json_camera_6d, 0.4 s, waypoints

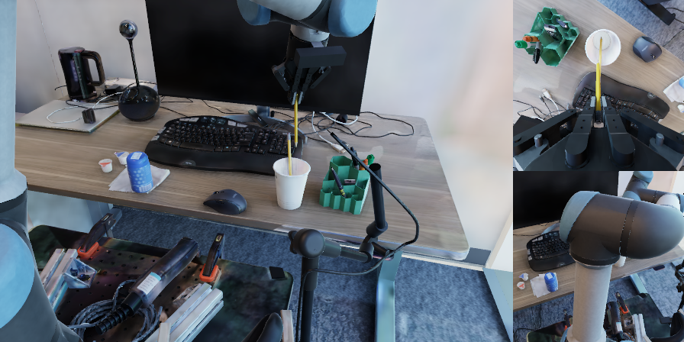R 88 -170 826, -9 63 77, -97 13 -22, 7. Camera 561, 0 -85 -53
{"arm": {"position": [0.088, -0.170, 0.826], "rotation": [0.238, 0.768, -0.594, -0.967, 0.131, -0.218], "gripper": 0.007}}

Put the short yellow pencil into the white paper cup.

{"arm": {"position": [0.096, -0.111, 0.851], "rotation": [0.239, 0.767, -0.595, -0.967, 0.132, -0.218], "gripper": 0.000}}
